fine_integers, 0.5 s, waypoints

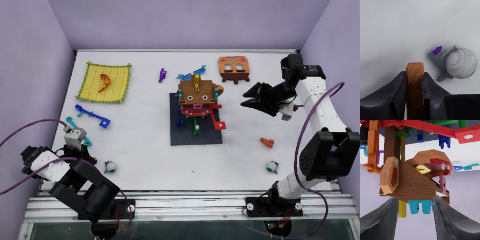R 336 -204 203, 17 47 -86, -95 32 -1, 35. L 165 371 63, 62 -41 -67, -34 -91 25, 16. Camera -164 54 954, 49 -2 -87, -2 -100 1
33560,-20386,20283,-15676,21725,4129,3457,16537,37063,6341,25648,-3192,10207,1574

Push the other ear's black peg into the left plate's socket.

33563,-20389,20287,-15674,21725,4127,3520,23758,28814,12191,22138,5654,4631,0
